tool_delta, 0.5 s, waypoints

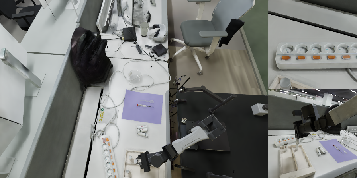R 27 1008 10, -86 48 -16, -22 -9 97, 20. Camera 1155, 0 89 45, 100 0 0

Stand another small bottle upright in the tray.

R446425542510531505480
